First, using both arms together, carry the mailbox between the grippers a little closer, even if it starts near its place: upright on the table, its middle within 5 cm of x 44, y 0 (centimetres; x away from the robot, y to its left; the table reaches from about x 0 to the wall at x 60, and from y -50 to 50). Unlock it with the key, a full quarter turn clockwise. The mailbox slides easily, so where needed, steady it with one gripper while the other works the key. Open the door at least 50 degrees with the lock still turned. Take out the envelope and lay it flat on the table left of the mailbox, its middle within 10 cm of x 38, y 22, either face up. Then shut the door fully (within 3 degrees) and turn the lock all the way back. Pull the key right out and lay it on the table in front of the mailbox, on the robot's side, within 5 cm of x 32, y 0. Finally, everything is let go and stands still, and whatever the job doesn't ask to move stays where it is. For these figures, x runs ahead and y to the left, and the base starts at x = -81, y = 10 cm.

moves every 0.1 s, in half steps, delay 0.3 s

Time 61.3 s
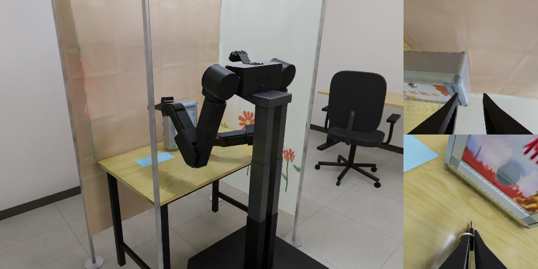C519 R484679681432554550534462586020e592640658 L448605665481514597497401514031e486641566

hold
hold
hold
hold
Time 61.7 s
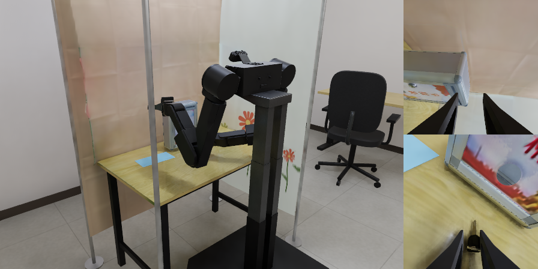C519 R484679681432554550534462586021e593640658 L448605665481514597497401514031e486641566

R504488495
R509476492
R525448482
R539424478
R555410480505496504500
R562408476505496504500
R536434481505496507500
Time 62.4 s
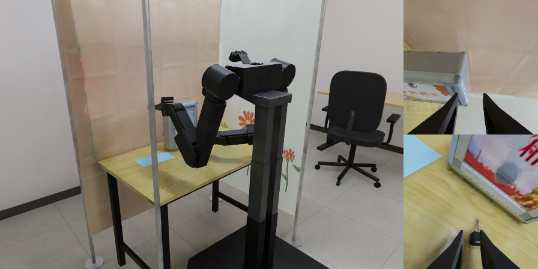C519 R487675679434556550534464587021e595640657 L448605665481514597497401514031e486641566

R511466486503496505500
R501488496
R500490497
R498490499
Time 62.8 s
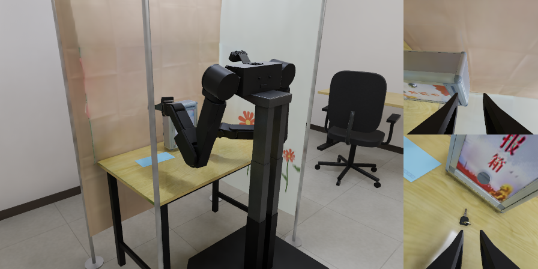C519 R496663676433555550534463586021e605639659 L448605665482514597497401514031e486641566

R498490499
R500492500
R502494501
R502498504
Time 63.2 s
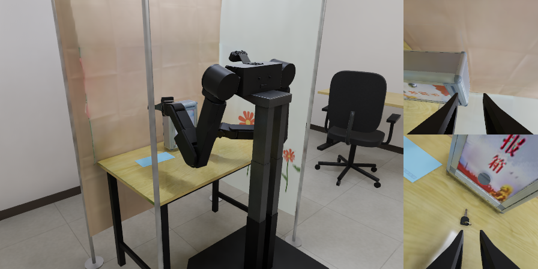C519 R496663675433555550534463586021e605639659 L448605665482514597497401514031e486641566

hold
hold
hold
hold
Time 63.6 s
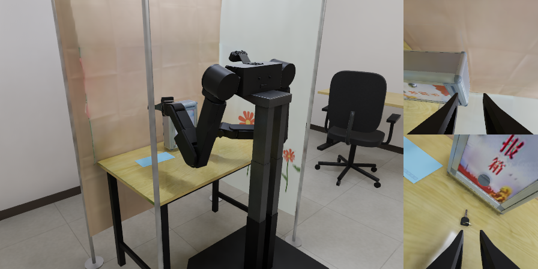C519 R497662675433554550534463586021e606639659 L448605665482514597497401514031e486641566

hold
hold
hold
hold
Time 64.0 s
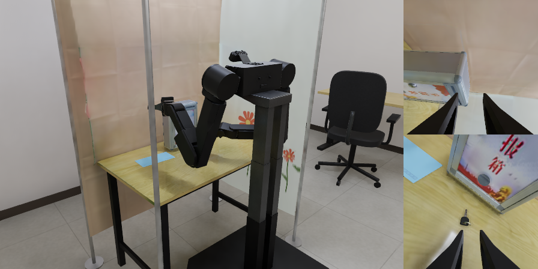C519 R497662675433554550534463586021e606639659 L448605665482514597497401514031e486641566

hold
hold
hold
hold
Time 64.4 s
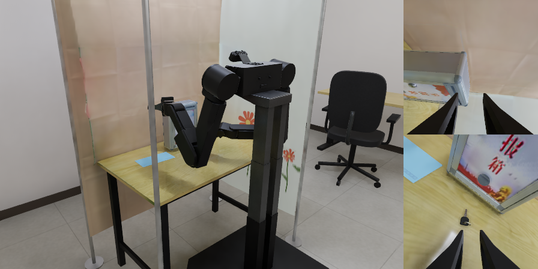C519 R497662675433554550534463586021e606639659 L448605665482514597497401514031e486641566

hold
hold
hold
hold
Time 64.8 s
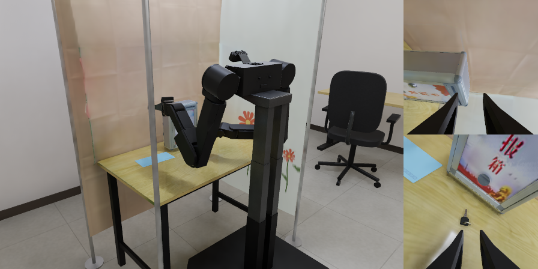C519 R497662675433554550534463586021e606639659 L448605665482514597497401514031e486641566

done
